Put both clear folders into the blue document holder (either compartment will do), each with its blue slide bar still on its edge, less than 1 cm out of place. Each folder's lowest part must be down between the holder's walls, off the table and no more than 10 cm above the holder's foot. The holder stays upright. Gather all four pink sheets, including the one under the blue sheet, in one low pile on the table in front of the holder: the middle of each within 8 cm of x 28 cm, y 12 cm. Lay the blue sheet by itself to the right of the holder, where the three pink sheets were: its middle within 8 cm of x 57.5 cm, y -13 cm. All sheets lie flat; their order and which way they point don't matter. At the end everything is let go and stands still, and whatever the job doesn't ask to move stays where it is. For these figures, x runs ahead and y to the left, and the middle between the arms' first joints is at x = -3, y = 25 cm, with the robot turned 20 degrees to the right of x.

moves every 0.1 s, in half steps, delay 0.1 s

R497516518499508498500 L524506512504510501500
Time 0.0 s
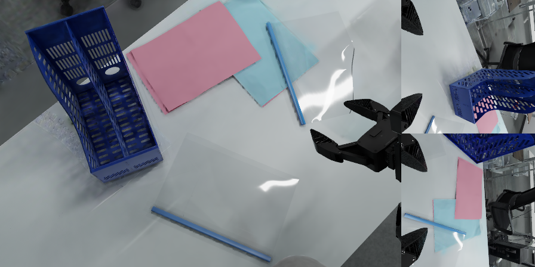C572 R564697327450558564579501561093e596688213 L420699245494559580600499509093e473659126

R495530534499514498500 L547512526508520502500
R486552554497520495500 L585528538510536502500e452456471
R488570571497526489500 L609534549513546505500e423458476
R477582575494524484469e467514558 L623546542508552508500
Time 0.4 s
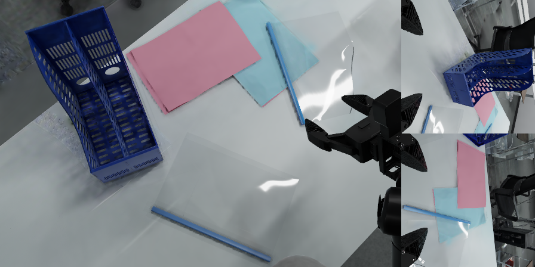C572 R565706336462561569587497550093e592690217 L431700252506553585599504490093e467655124

R477586573492524482469e468512562 L626546540505554512500
R480586571496520476460 L624542538504556516500
R480590569497520472460 L619540536503558519500
R478592561495518470465 L614540529502556523475
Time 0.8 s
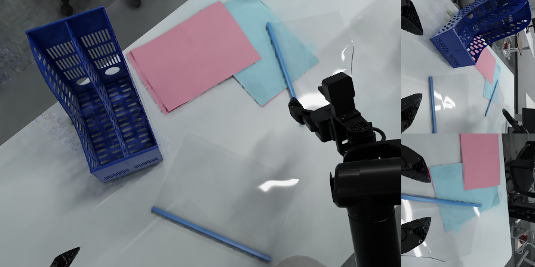C572 R564724351487568572593483532054e583692228 L455709260532552579587516454093e449655127

R479586559497516470477e456498559 L610538524502554525475
R482566545500510477489e477496550 L605540517499554527460
R490550532499506481500 L598542513499554529460
R496524517499504489500 L590542511498552531461
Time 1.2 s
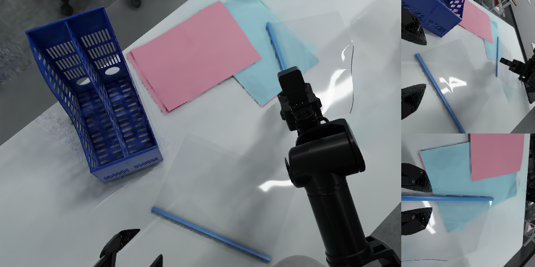C572 R562740361509569572591465523026e575692238 L476718265549560563558531425058e430661141

R490506506 L587542508500550533474
R499498504e528498511 L581542504499548535487
Re536498513 L579544499497548536495
R503494503 L574544502499546537500
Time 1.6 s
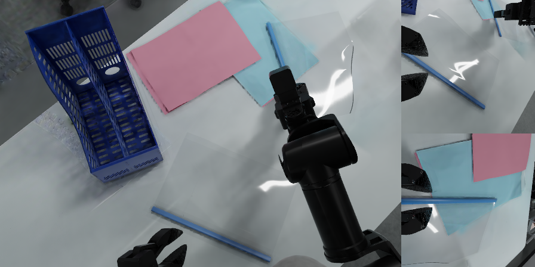C572 R561742363511570571590463522025e575691241 L492728266550575544519540410027e422670161

R498496501 L572544502501544537500
R501496502 L566544498499542537500
R503498503e532496512 L562544499499540537500
R504498501e538496514 L547534502501530529500
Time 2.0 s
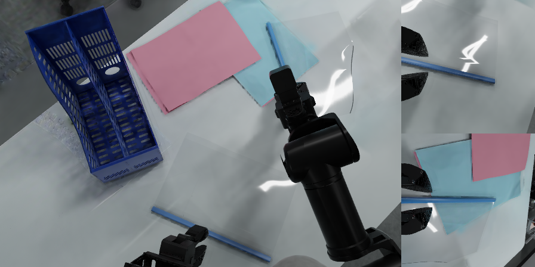C572 R560742363511570571590464522025e576691242 L504738266537588529479539410026e427680178

R508496502 L535526499501522521500
L517514498499512512500
R497502497 L508504500
hold
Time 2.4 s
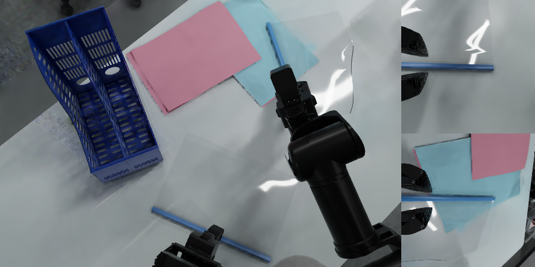C572 R561742363511569571590463522025e580691243 L509742265529593525462535414026e432684187

hold
hold
hold
hold
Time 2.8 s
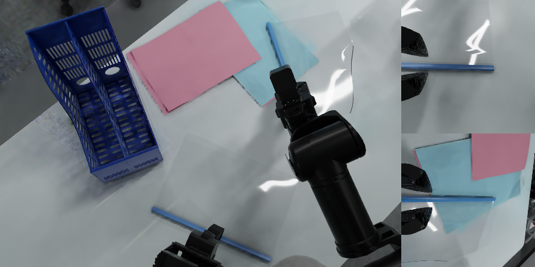C572 R561742363511569571590463522025e580691243 L509742266529593525462534414026e433684187

hold
R502504500 L502504500
R504508501 L502508500
R506512500 L501510502
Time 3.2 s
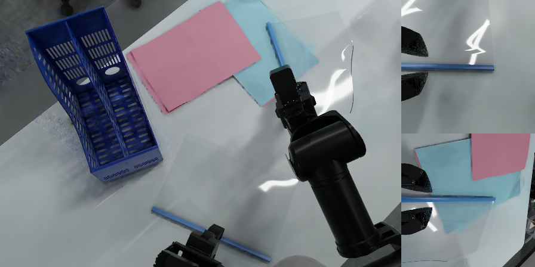C572 R561742363511569571590463522025e581691243 L510743266528593524462534414026e433684187

R506512500e524496504 L502508500500502498500
R507514498e527496507 L502508500
R508512500 L498510501
R502514499 L495512503
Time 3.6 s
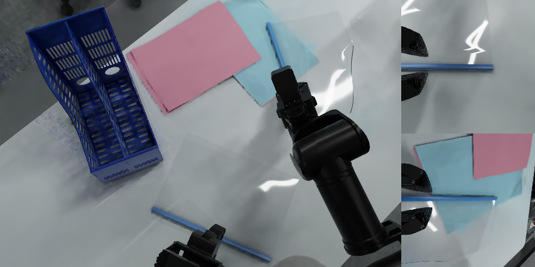C572 R562743363511569571590463522025e584690244 L510744266530592524461535415026e433684187

R503512497 L498510501
R504512499e522496504 L500508502
R506514500e525496506 L501508502
R510512501 L501510502
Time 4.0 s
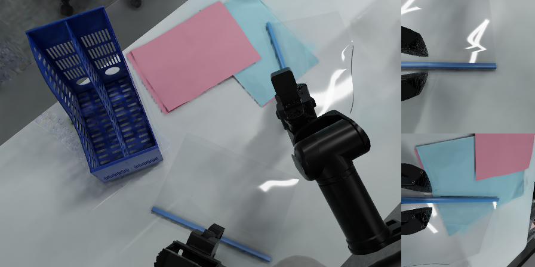C572 R562746363511569571590463522025e586690245 L510746266529593524461535415026e433684187

R502510499 L501508502
R502512499 L501508502
R505514497 L503508503
R505514497e522496504 L503510505
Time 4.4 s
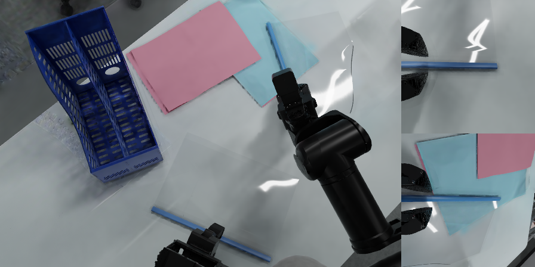C572 R563747364511569572590463522025e588690245 L510748267529593524461535415026e433685188

R505514497e523494506 L503508503
R508512500 L501508504
R504512501 L501508504
R504512499 L501508504
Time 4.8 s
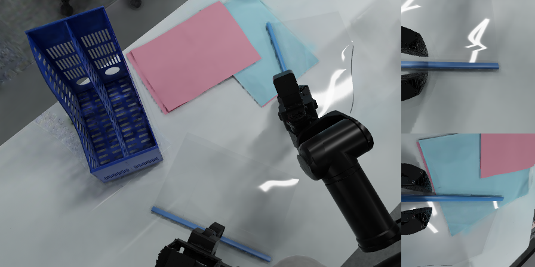C572 R564749364511569572590463522025e590689246 L510750267529593524461535415026e434685188

R505512497 L503508503
R500500500 L500500500
R500500500500500500500 L500500500
hold
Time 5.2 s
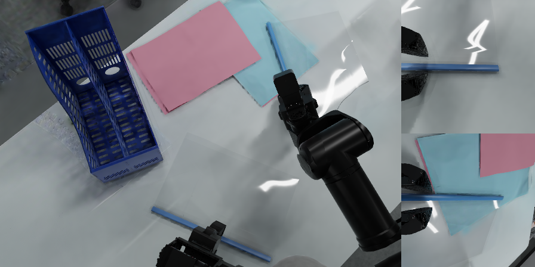C572 R564749365511569572590463522025e590689246 L511750268530592525461535415026e434685188

hold
R500504498
R503508497
R503512497
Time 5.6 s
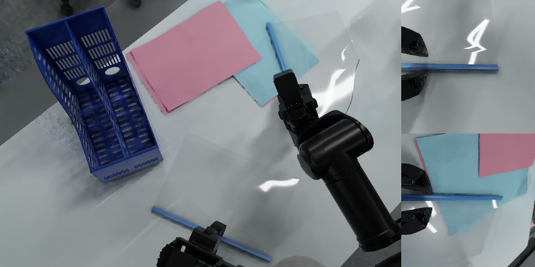C572 R564749365511568572590463521025e590689246 L511750268530592524461535415026e435685189

R503514495
R504516493
R500500500500500500500
hold
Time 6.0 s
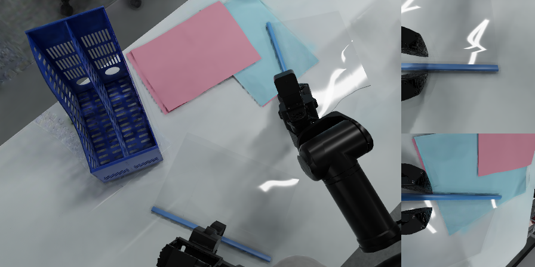C572 R564749365511567573590463521025e590689246 L511750268530592525461535415026e435685189

hold
hold
hold
R500508500500500500494 L500500500502500500494
R500514500500500500494 L500500500502500500494
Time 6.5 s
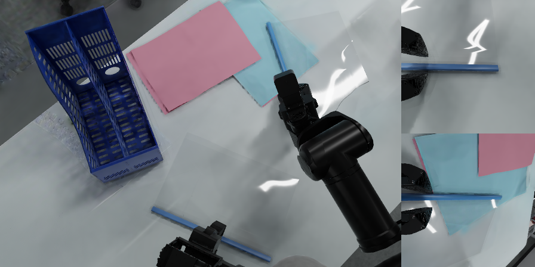C572 R564749365511567573590463521025e590689246 L511750268529592525462535415025e435685189

R500514498500500500476 L500498498500500500476
R501516494498500500478 L500498498500502500479
R504518491496500499484e509496504 L500500498500500500487
R504518491496500499488e509496504 L500500498500500500488
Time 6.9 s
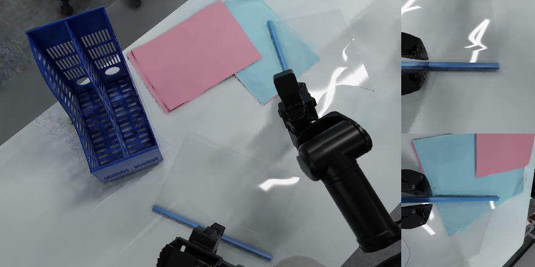C572 R563749367511566574591463520013e590689246 L511750268529592525461535415013e435685188

R502518490496500499488 L500500498500500500488
R503518488496500499488 L500500498500500500488
R503518488
R503516488
R503516488
R503518488
R503518488
R503516488
R503498488 L500488498
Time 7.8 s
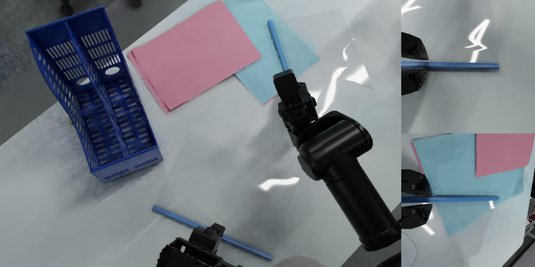C572 R563749367511566575590462520013e592688247 L511750268529592525462535415013e435685188

R503482488 L501478494
R501468494 L505470497
R501456502 L504468499
R502468507 L503478503
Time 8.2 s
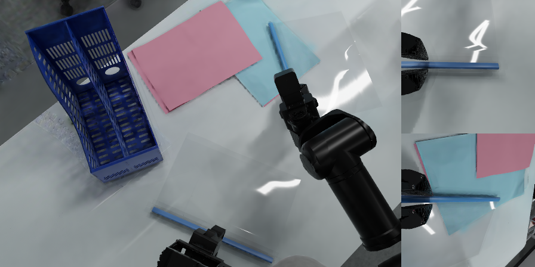C572 R564746364511568572590463522013e592688247 L511746267529593524461535415013e434685188

R502484509 L501490504
R501494504 L499496504
R501494504 L499496504
R501494504 L499496506
R501494504 L499496506
R501496504 L501496504
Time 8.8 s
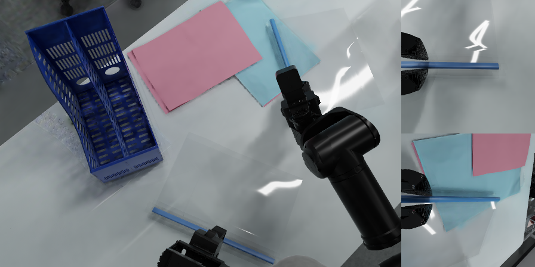C572 R564743365511568573590463521013e592688247 L511745266529592524461535415013e434685188

L501498504
hold
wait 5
R491482494504498507490 L485496488500514500490
R482464489509496513490 L471492478500526500490
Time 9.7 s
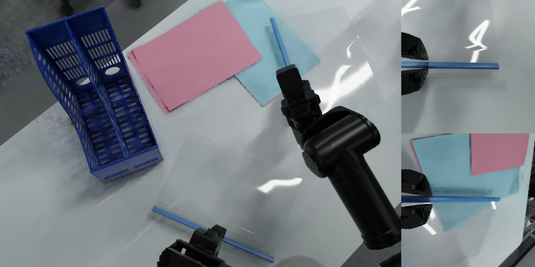C572 R564742365510567574591463521013e593688246 L512744266530592524460535416013e433684188

R471440476517492521490 L438488470501540502490
R461424467522488528490 L426484458502552500490
R460416461523488533490 L411482459503554505490
R460414461523490533490 L411482459503554505490
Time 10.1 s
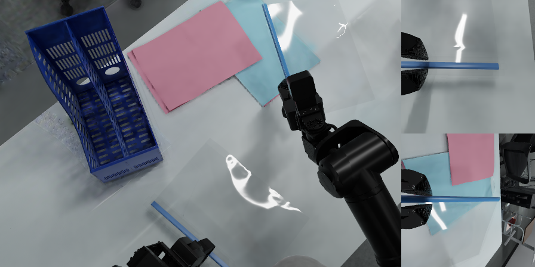C572 R557730363497558581594474522013e597689238 L504742259537592514439536430013e419675188

R459416459520490534490 L409478460501554502490
R454420455519488538490e527488433 L402472463500552502490
R454420455517490539490e524486438 L403442492498528493490
R455424451513488538490 L405416517493504488490
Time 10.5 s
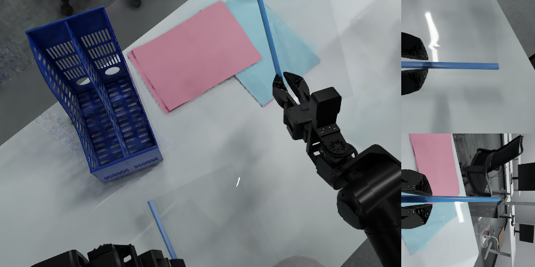C572 R546708355474537589596499528013e602687222 L486734248542591497415538463013e405659189

R450420452512488540490 L408404530493492488490
R452424453508490541490 L413404532491488485490
R448426452504490542490e508490467 L415404532490484483490
R448422454502488542490e516488479 L417404535488482481490
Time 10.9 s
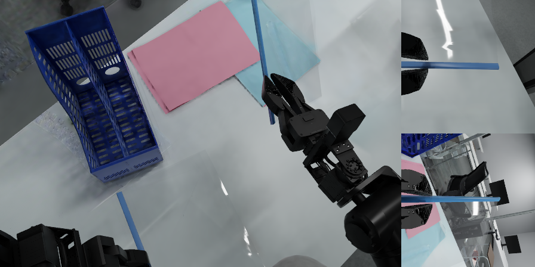C572 R535690346458519589589525537013e602685212 L470714252554584492423546456013e399647189

R443426450496486540490 L421400536484478475490
R439424447493486542490 L424400538481474468490
R437424447490484541490e505496495 L432410538480470464490
R437428447484484539490e514496510 L441418537476466463490
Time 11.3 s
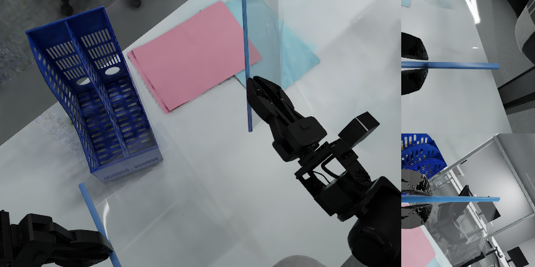C572 R524674336446506584573552543013e602685208 L456691259573567493443555439013e397642189

R433430446479482534490 L455430530475466461490
R430428443475480533490 L466442528475466461490
R431428445470480529490e493512544 L478458523474468463490
R429432445467480525490e496514563 L484464521476466463490
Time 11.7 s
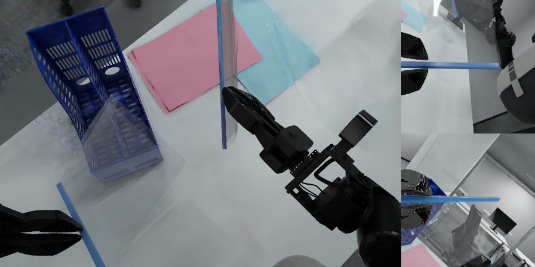C572 R510661325434506575552577539013e601686212 L448675267591541504478555420013e396640187

R426438442465478518490 L493474519477464461490
R427442440462478513490 L500482515475466461490
R430446443461478507490e454516608 L511492513475468461490
R429448445460478502490e448506623 L515496512477466461490
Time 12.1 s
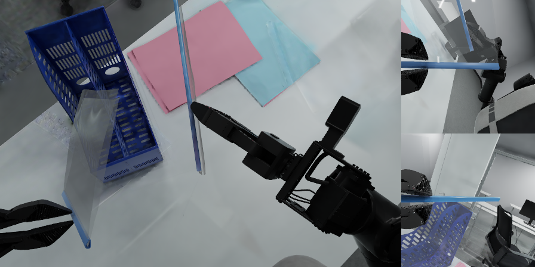C572 R498653315425518563539589521013e596689225 L447668272596518522512545412013e396638181

R430458443460478494490 L525504508477464461490
R429462445461480492490 L530510505477466461490
R435466448463482491490e413472614 L538518506477468461490
R438472451466482487490e499424673 L540522506479466462490
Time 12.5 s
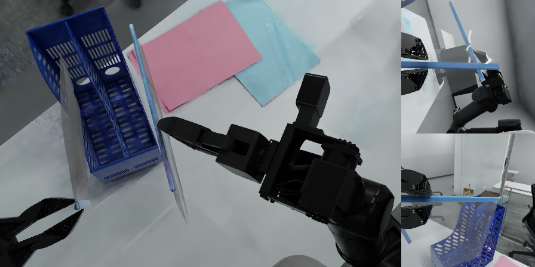C572 R485646304419539543542591496013e580690248 L450667277588495547546524415013e396635175

R454482463479486486490 L535520501483474469490
R470492474487490486490e531408628 L530518495487482478490
R484496483494494492490e513448563 L519508497495492488490
R495496497 L512506493
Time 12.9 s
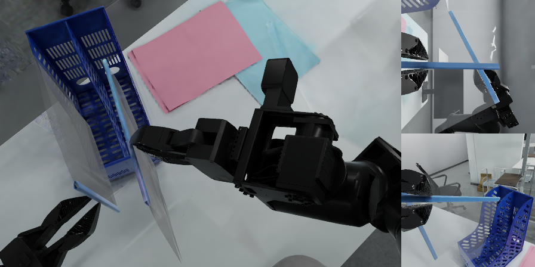C572 R475643296419553525549585480013e582674277 L455670279574484566567502426013e397637172

L503502497
hold
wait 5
R496506507 L493500521
R492512516498500500490 L483500541
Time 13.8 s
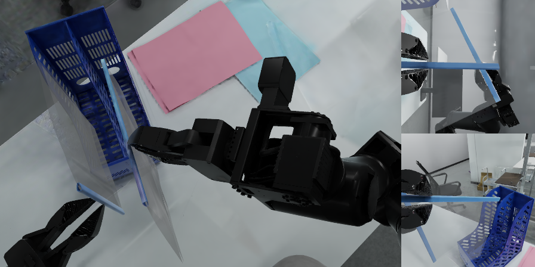C572 R475642296419554525551584482013e583672280 L457671279574483566567500425013e398639172

R488524532494500499490e530478518 L471494573
R485532544494500499490e537470524 L464494594
R487536552495500495490 L459490605
R483536549495500495490 L459490605
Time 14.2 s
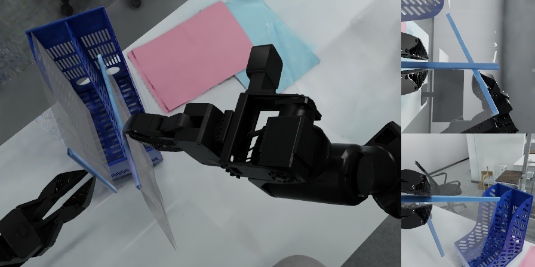C572 R472646301419554523551584479013e586669282 L452672291574484565566499425013e399645176

R482534553495502497490 L464508594
R483534551492500498490e512476518 L466526584
R482534553492500498490e512474519 L481556549
R486536556495502495490 L493572521
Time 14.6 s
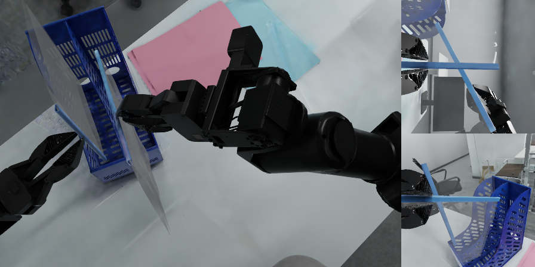C572 R467654312421558520553581475013e587666285 L444676310574483565566500425013e405659190

R481536551493500496490 L499586504
R479534550492500498490 L499588504
R481532549494500499490 L499584504
R483528543494500499490 L499582504
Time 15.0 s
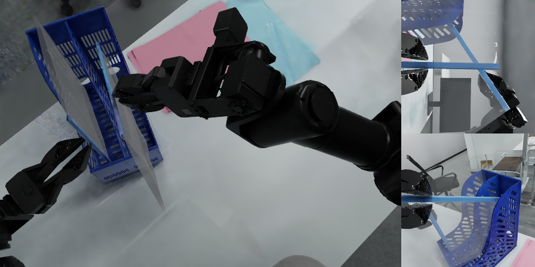C572 R464662323422560517555579471013e586664287 L444693311574483565566501425013e414669197

R488522532 L499564504
R490514522498500500490 L499546506
R494508509 L497518505
L499504506
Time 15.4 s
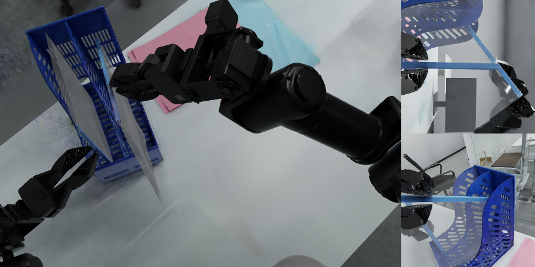C572 R461666329423562516555577469013e584663288 L444705311574483565566500425013e421675203

L499496504
hold
hold
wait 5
R500500500500500500528 L500500500500498502528
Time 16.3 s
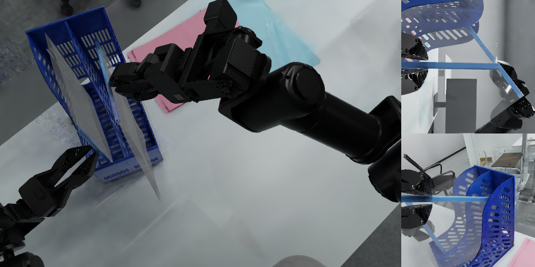C572 R461666329423561516555577469013e583663288 L444705312573483566567500425013e422676203

R500500500500500500528 L500500500500498502528
R500500500500500500523 L499502496498500500524
R500500500498500500509 L499504498498500500510
hold
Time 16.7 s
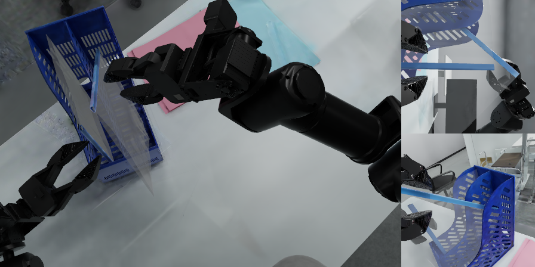C572 R461666329423561515555577469038e583663288 L444705312573483566567500426039e422675203

hold
hold
hold
R521488497 L486504490
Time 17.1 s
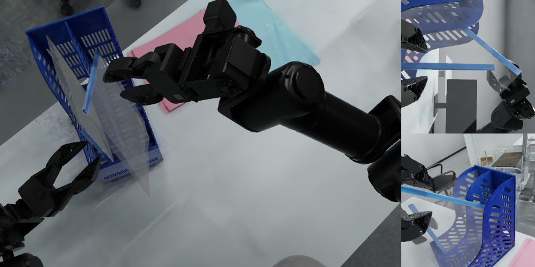C572 R461666329423562515555577469039e584662288 L444705312573483566567500426040e422675203

R543478492 L472506479
R565480496512508503500 L445510463
R577490499521516505500 L430512451
R558524509535524507500 L423514447
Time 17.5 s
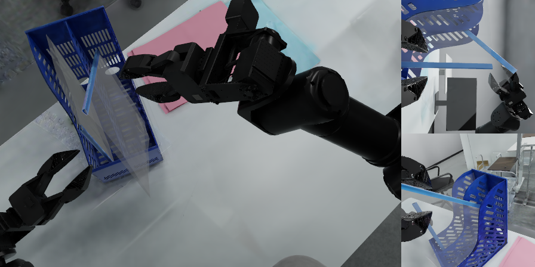C572 R471662329423559522553580471039e591663286 L437706306574483565566500425040e421675202

R536550522546528508500 L427514448
R524572512547522504500 L441510462
R523574514549520502500 L457506475
R525578517552514497500 L480500491
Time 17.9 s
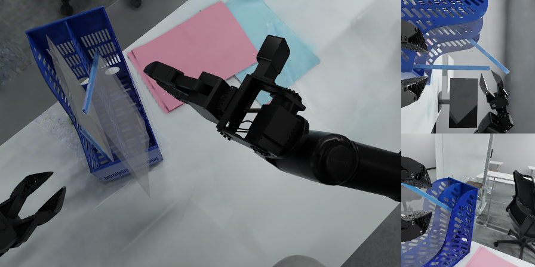C572 R478667335426543552544589490039e602669276 L425709296573484566567500426040e421675201

R525584517552510491500 L492498500
R528586521551504486500e517524451 L501496504
R524586520552498482500e511522457 L501496502
R528584528551496478500 L501496502
